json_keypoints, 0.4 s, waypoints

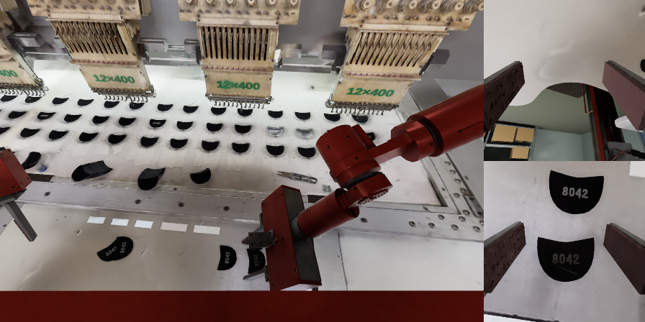R 257 -15 22, -2 47 -88, 100 4 0, 67. L 271 461 80, -46 -22 -86, 44 -90 0, 67. Base. Head 0 52. Camera 113 1 534, 62 0 -78, 0 -100 0
{"right": {"points": [259.3, -71.2, 128.3, 213.3, -16.5, 22.6, 300.1, -12.9, 22.3]}, "left": {"points": [325.7, 487.4, 183.4, 290.5, 421.5, 79.9, 251.6, 499.8, 80.1]}, "base": [0.0, 0.0, 0.000], "head": [0.000, 0.901]}

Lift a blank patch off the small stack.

{"right": {"points": [272.5, -71.6, 161.3, 227.3, -16.6, 55.4, 314.1, -13.8, 55.5]}, "left": {"points": [325.6, 487.7, 183.7, 290.3, 421.8, 80.2, 251.8, 499.7, 80.3]}, "base": [-0.1, 0.1, 0.000], "head": [0.000, 0.896]}
